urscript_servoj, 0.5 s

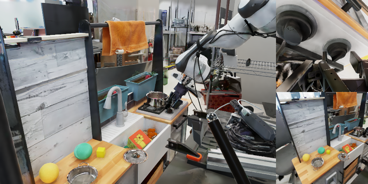R joints -64 73 31 -81 1 150 -96, 594 -371 141, 37 33 -87, -65 76 0, 46. Camera 119 684 638, 51 -80 -32, -84 -54 0
servoj([-1.1200, 1.2827, 0.5459, -1.4163, 0.0181, 2.6210, -1.6684])
rq_move(122)

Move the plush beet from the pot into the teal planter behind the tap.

servoj([-1.1239, 1.2598, 0.5398, -1.4325, 0.0197, 2.6214, -1.6582])
rq_move(123)
